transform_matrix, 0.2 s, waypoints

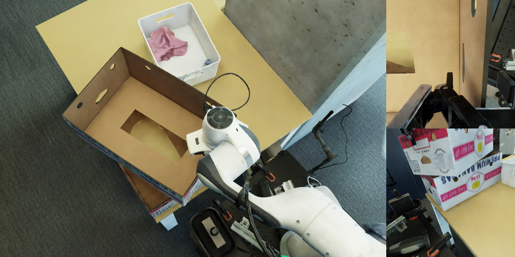R 450 108 380, -2 1 -100, -95 -32 2, 60. Camera 241 366 1509, 28 -22 -93, -61 -79 1
matrix: 0.322 -0.946 -0.023 0.450 -0.947 -0.323 0.008 0.108 -0.015 0.019 -1.000 0.380; gripper: 0.060

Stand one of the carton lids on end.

matrix: 0.325 -0.946 0.001 0.454 -0.946 -0.325 0.016 0.112 -0.015 -0.006 -1.000 0.372; gripper: 0.014
